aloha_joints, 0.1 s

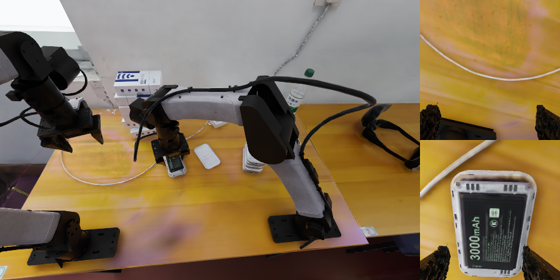R joints 58 132 111 -68 0 40, 232 74 39, -1 1 -100, 31 -95 -1, 59. L joints -5 79 70 -81 1 -23, 218 294 161, 0 -1 -100, 30 -95 1, 76. Camera -90 2 553, 62 -10 -78, -8 -99 6
[-0.080, 1.372, 1.221, -1.416, 0.009, -0.394, 0.81, 1.019, 2.306, 1.931, -1.184, -0.005, 0.698, 0.63]

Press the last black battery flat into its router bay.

[-0.080, 1.372, 1.221, -1.416, 0.009, -0.394, 0.81, 1.005, 2.306, 2.020, -1.275, -0.001, 0.687, 0.64]
